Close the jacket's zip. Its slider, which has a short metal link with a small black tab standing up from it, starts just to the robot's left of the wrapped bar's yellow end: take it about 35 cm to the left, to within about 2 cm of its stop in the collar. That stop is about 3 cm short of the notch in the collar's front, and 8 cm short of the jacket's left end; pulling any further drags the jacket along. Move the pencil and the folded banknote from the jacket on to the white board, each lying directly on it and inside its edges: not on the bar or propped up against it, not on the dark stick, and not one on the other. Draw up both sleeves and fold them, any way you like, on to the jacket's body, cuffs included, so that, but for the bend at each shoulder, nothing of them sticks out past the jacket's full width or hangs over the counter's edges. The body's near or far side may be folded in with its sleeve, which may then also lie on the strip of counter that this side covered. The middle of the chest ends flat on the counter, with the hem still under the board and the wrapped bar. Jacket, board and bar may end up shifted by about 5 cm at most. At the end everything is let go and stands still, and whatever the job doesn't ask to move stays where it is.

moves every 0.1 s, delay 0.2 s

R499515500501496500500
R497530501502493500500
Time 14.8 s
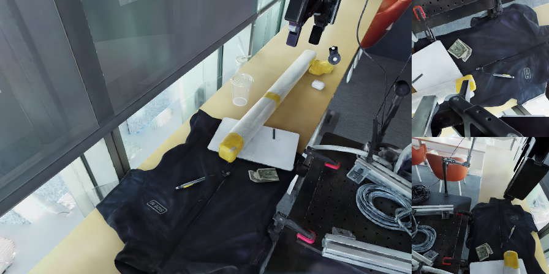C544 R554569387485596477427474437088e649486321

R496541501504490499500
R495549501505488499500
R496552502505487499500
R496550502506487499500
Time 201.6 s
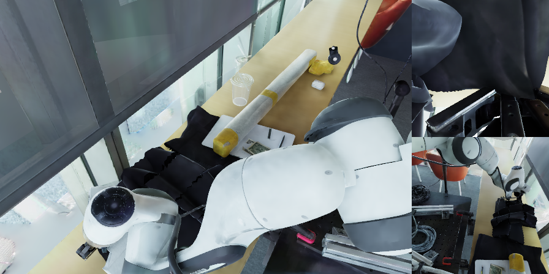C544 R430682338461588525446501416000e561577313

R523499483498501497500
R523499483497501497500
R521500486497501497500
R521500486497501497500
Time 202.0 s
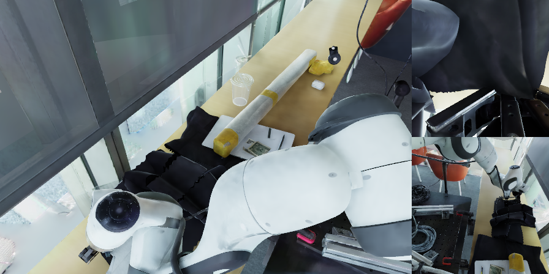C544 R433682336461588526447501415000e561573309

R520500487497501497500
R520501487497501497500
R520501486497501497500
R520501486497501497500
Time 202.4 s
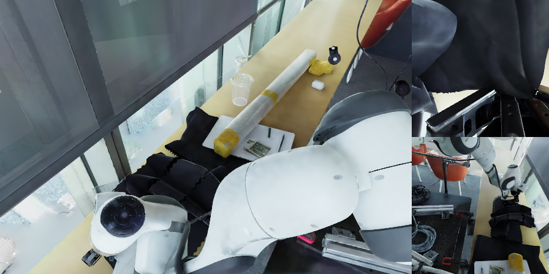C544 R435681334460588526447501415000e562570307

R521501486497502497500
R519501488497502497500
R517501490497501497500
R514501492497501497500
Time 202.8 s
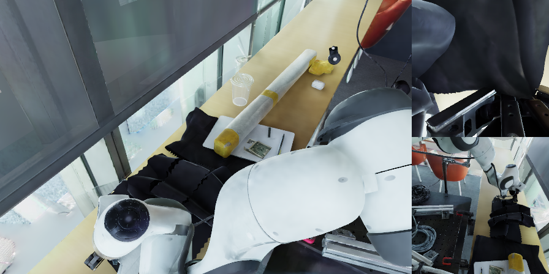C544 R437681332461588526447501416000e562568305

R513501493497501497500
R512500494497501497500
R512500494497501497500
R511500495497501497500
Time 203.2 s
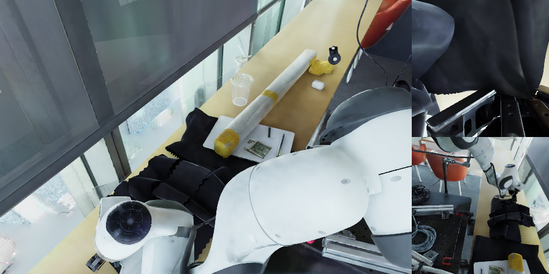C544 R438682331461588526446501416000e562566304

R508500496498501498500
R506501498
R503501499
hold
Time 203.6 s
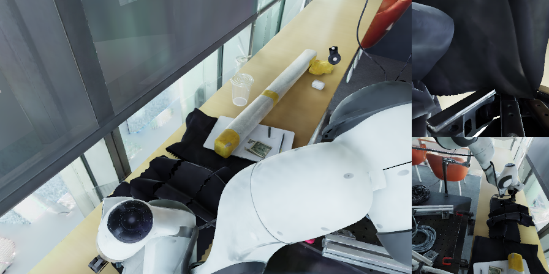C544 R441681330463590524445500416000e562564303

hold
R498500501
R498500501
R498500501
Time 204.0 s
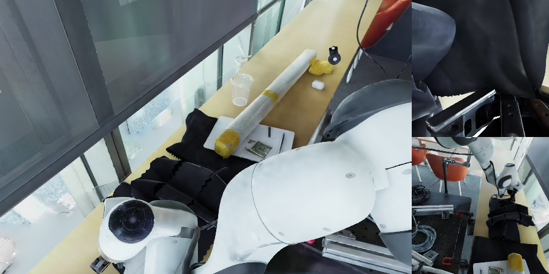C544 R442682329463590524445500416000e563563303

R498500501
R498500501
R498500501
R498500501
R492487505
R486475509
R485455516501496500500
R485439521503493499500
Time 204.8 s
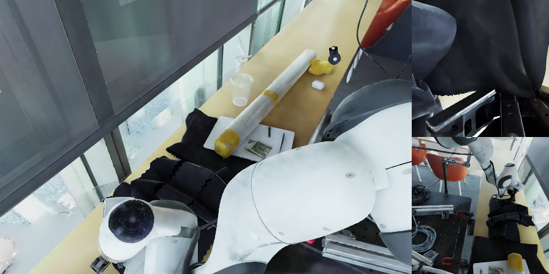C544 R441681330463590524445500416000e563562303

R491432527504489499500
R499432531505486498500
R507447530507482497500
R511462526508478496500
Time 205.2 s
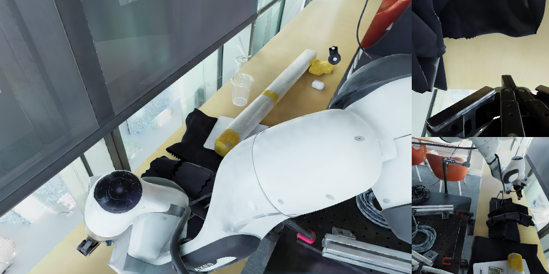C544 R436665335461589523452502412000e563555306

R512474523508476497500
R509480522508474498500
R507481524509474500500
R506480526509473500500
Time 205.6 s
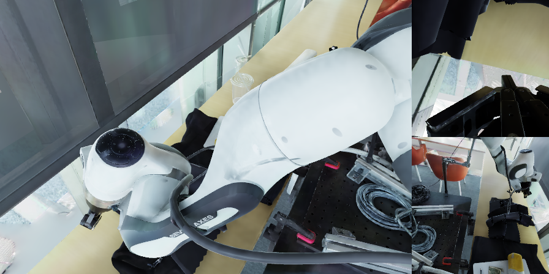C544 R437653344460589521472510405000e564544313

R506479527509473500500
R506478528509473500500
R505477528509474501500
R505478529509474501500
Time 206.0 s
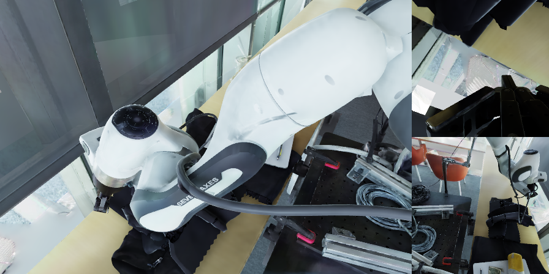C544 R438649351457588517499518402000e565538322

R505480527509476501500
R505482524508478501500
R505485521507482501500
R503490514505488501500
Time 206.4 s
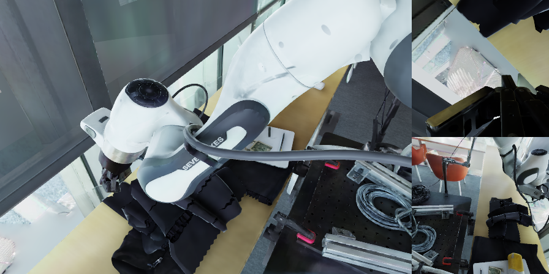C544 R439644359454588512524526406000e568534332

R503492512504490501500
R503493510504491501500
R503494511504492501500
R504493514504493501500
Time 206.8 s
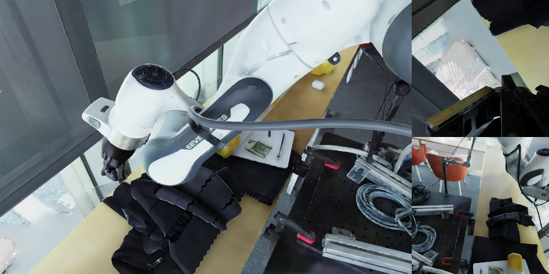C544 R439641363453588509538529412000e570532338

R504493515504493501500
R504493516504493501500
R504494514503495501500
R504496511503497501500
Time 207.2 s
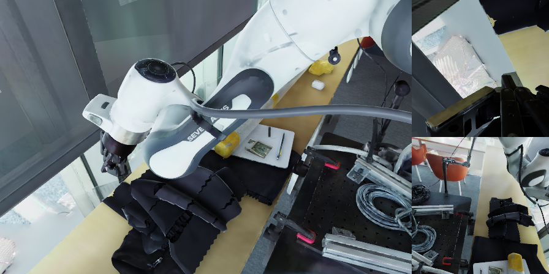C544 R439639365452587507545532417000e570531341

R504498508
R504499506
R504499506
R504498507
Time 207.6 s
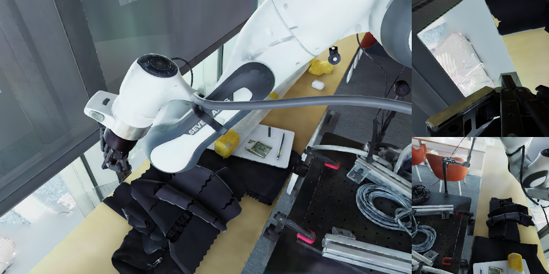C544 R439639366451587506548533419000e571531343

R503498507
R502498506
R501499503
hold
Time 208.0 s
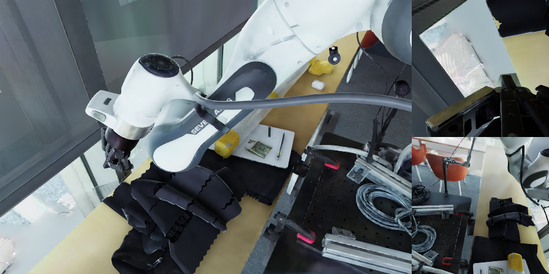C544 R440638368451587507549534420000e572530344

hold
hold
hold
hold
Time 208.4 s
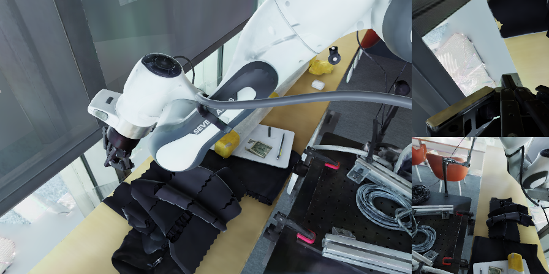C544 R441638368451587508548535419000e572530344

R496512508502495500500
R494525516503491501500
R491537524505486501500
R489535523504488502500
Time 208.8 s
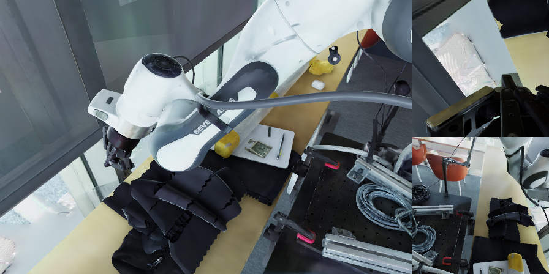C544 R441639368451587508549535420000e572531345

R484538526504487503500
R480539526505486503500
R477542528505484504500
R479534524504487504500
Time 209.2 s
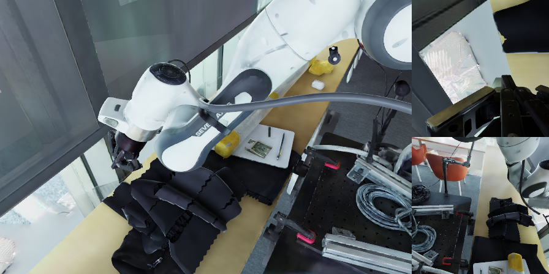C544 R442648374450587506558538428000e571537351

R479538525504488504500
R479541525504488504500
R480536521504490504500
R482536519502493503500
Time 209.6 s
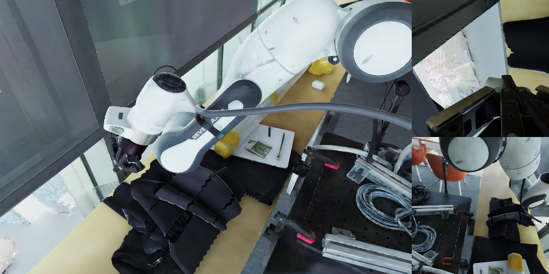C544 R439657380449586503566542437000e570548357

R484534517501496502500
R484534514
R486535513
R487536513
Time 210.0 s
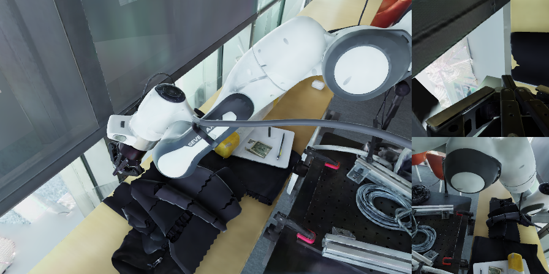C544 R436666383446584501569545442000e569560359

R487537513
R488538512
R488538512
R495531508
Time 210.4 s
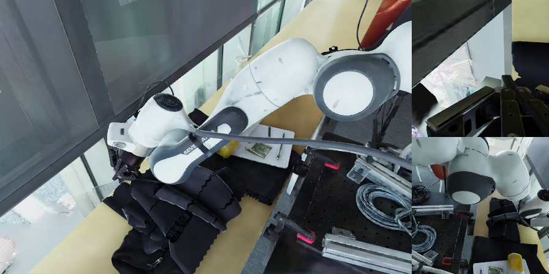C544 R434673384446584501569544443000e568569359

R501524505
R507516502
R510508500
R509506501
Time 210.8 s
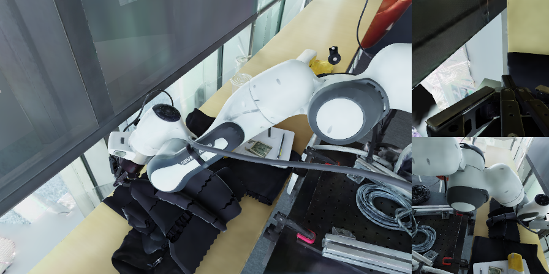C544 R433682384446584500569544443000e568580356

R513505500
R514504499
R515504499
R516504498
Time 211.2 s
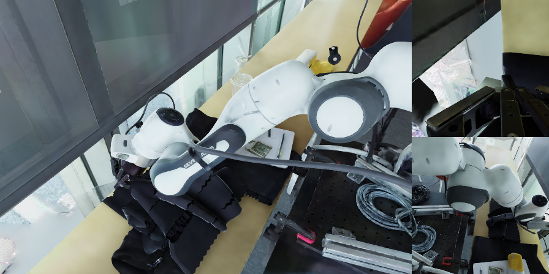C544 R433682383445583501568546443000e568580356

R516503498
R517503498
R515503499
R513503500
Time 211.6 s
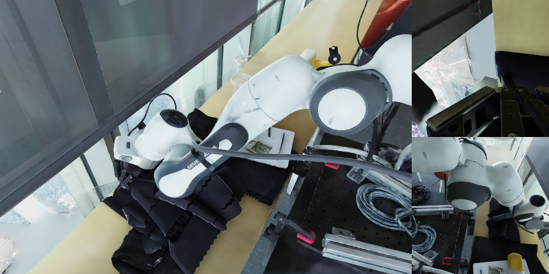C544 R436682382445583501569546444000e568576358

R510503502
R509504503
R508504503
R507504504
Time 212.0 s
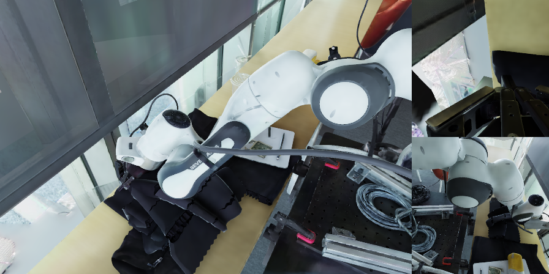C544 R437682381445583500569546444000e568574358

R506504504
R504503504
R504502504
R503502504
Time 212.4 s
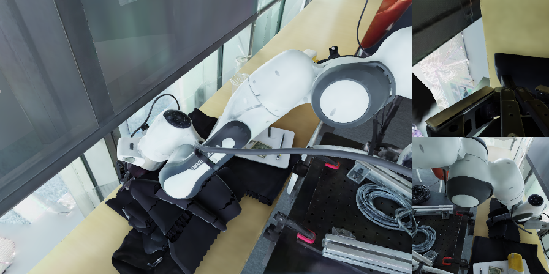C544 R438683381445584500569545443000e568573358

R502502504
R502502504
R502501504
R502501503
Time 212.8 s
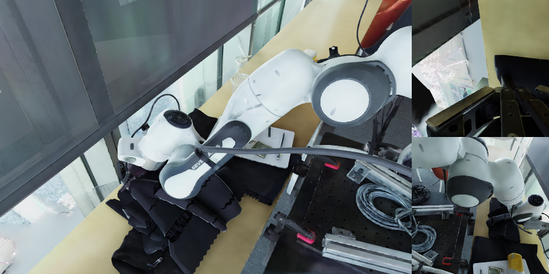C544 R439683381446584501569545443000e569572359

R501501503
R501501503
R501501503
R501501502
R501501502
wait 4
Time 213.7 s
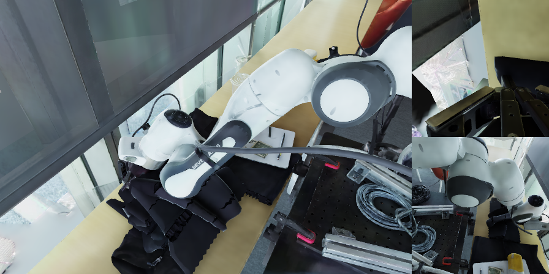C544 R439683382446584501569545443000e569572359

R503501498
R506501497
R509501496
R511501494
R510501494
R511502493
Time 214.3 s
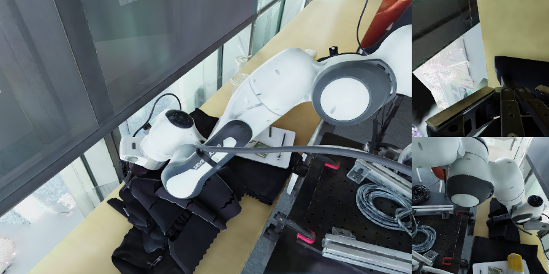C544 R440683382445584501569546444000e569572359

R512502491
R510502491
R508502491
R506502491
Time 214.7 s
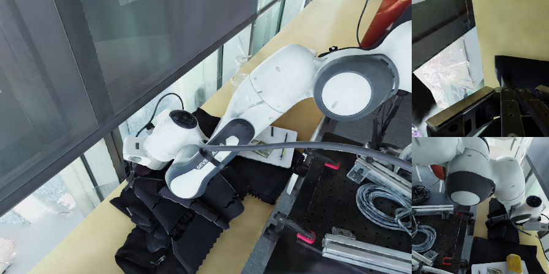C544 R442683382445584502569546444000e569569360

R504502491
R503502491
R502501492
R501501492
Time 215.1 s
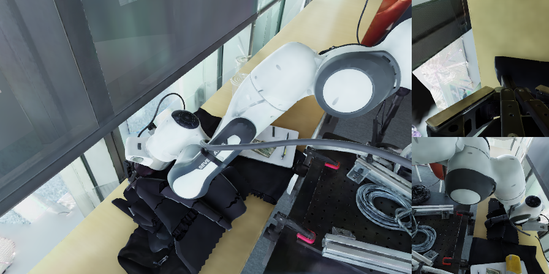C544 R443683382446584502569546444000e569568360

R500501493
R500501493
R499501494
R499501495
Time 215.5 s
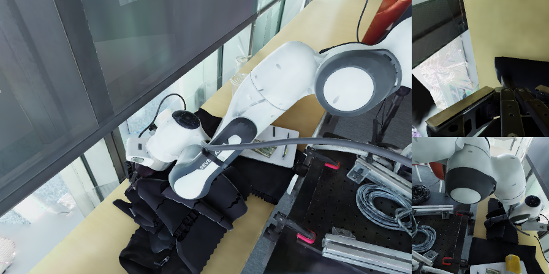C544 R444683381446584501569545444000e569567360

R498501496
R498501496
R498501496
R498501497
R498500497
R498500497
R498500497
R498500498
R498500498
R498500498
R498500498
R498500499
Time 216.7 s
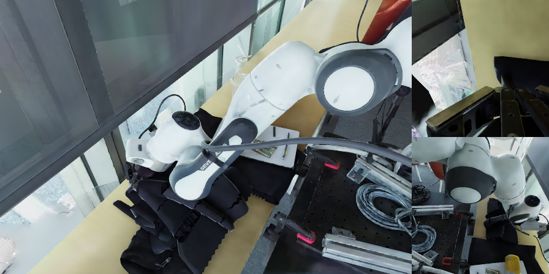C544 R444683380446584501569545444000e569567360

R498500499
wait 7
R490490506
R483480512
R480463514
R480448516
R488431511
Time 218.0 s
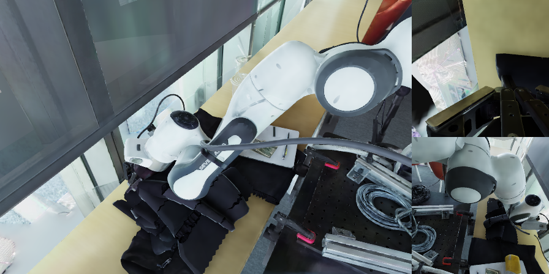C544 R443682380446584501569545443000e569566360

R497418506
R512415504500502497500
R527416504499505495500
R540422503497512492514
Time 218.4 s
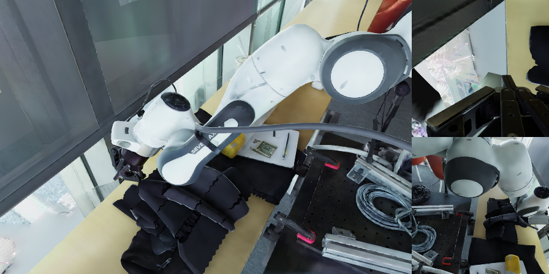C544 R436666381443582500567547443000e570559360

R550427502495518490511
R556431502494523488516
R558431501494525488507
R547448503497519490513
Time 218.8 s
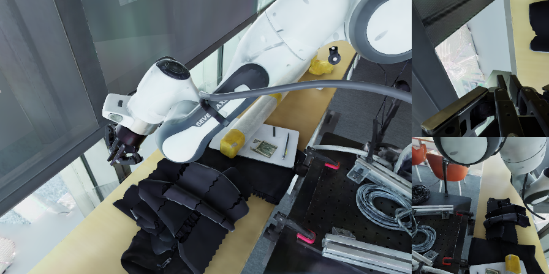C544 R439647379445584502563543435012e573541358

R549449502496520491507
R551450502495522491506
R551453502494525491508
R549455501494526491508
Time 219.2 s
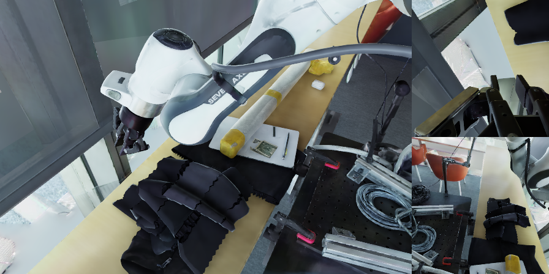C544 R450631376455589507550532420026e579522349

R548459500493526491514
R546463499493526492507
R546467499493526492514
R545468499493527492507
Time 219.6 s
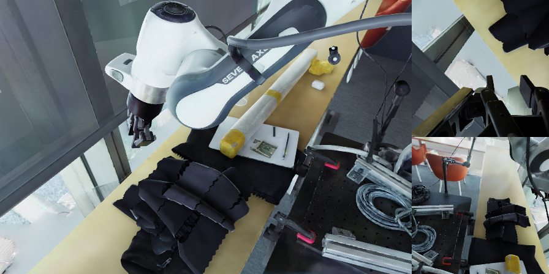C544 R460621374465593511531522407039e585511342

R545469498492527492514
R544468497492527493507
R544468497492526493514
R544468496492526493508
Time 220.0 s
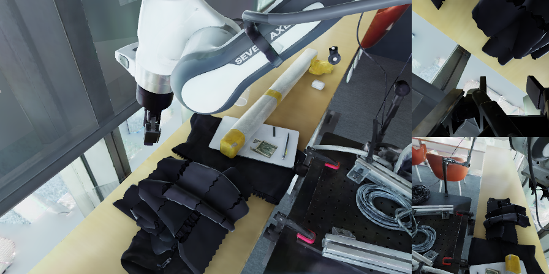C544 R471615372477597512506514401054e590505337

R543468496492526493514
R542469495492526493507
R532475497494519495506
R530476497494517496508
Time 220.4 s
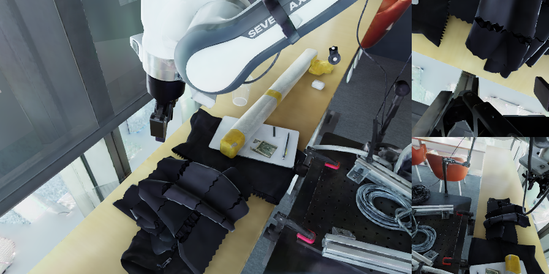C544 R481610370487599509481507402070e596500335

R528478497494516496508
R528478497494516496506
R522480499496512498500
R520481499496510498507
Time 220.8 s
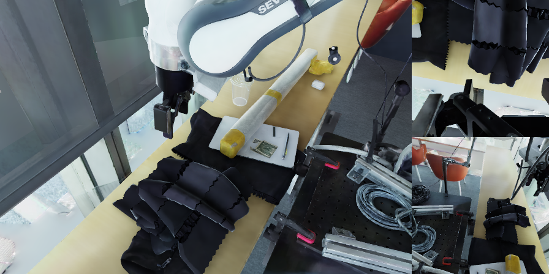C544 R488606368494600506464503407081e599498334

R519482499496509498507
R518483499496508498506
R517483499497508499500
R516483499497508499500
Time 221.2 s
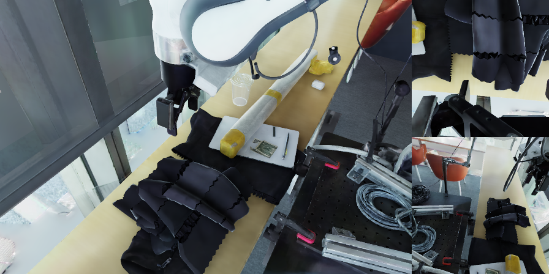C544 R492603367498600504454502411089e601497333

R517483498497508499500
R516483498496507499500
R514484500497505499500
R511485501497503500500
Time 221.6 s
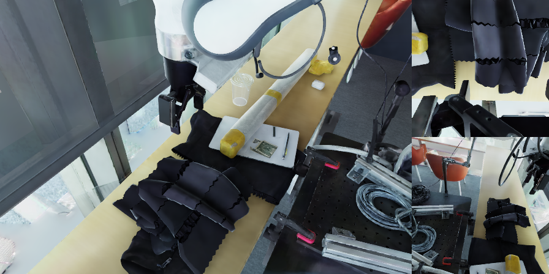C544 R494602367500600502448502415088e603496333

R509487501
R508488501
R508488501
R508488501
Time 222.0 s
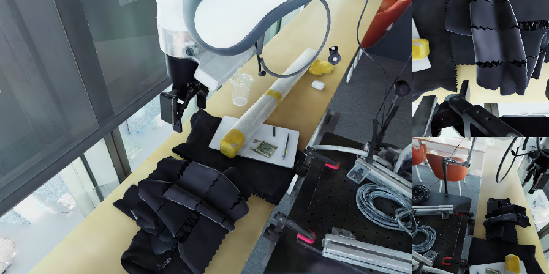C544 R495601367501600501446501416088e603495333

R507489501
R505492501
R503496500
hold
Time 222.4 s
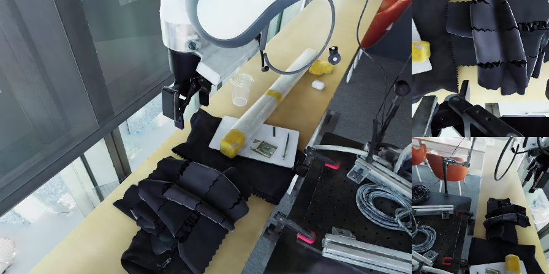C544 R497599367501600500444500417088e605495333

R500502500
R499503500
R498502501
R497501501
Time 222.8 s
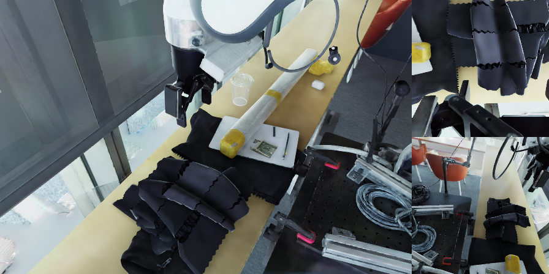C544 R498598367500600499445500417088e606494332

R497501502
R497501501
R497501501
R497501501
R497501501
R497501501
R497501501
R497501501
R497500501
R497500501
R497500501
R498500501
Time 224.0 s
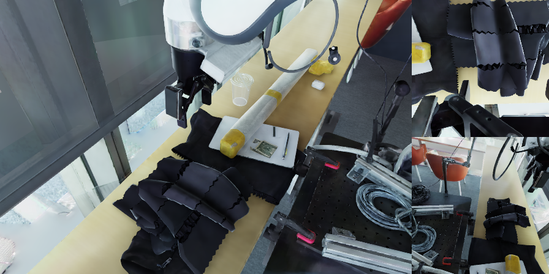C544 R498598367501600499445500416088e606494332

hold
hold
hold
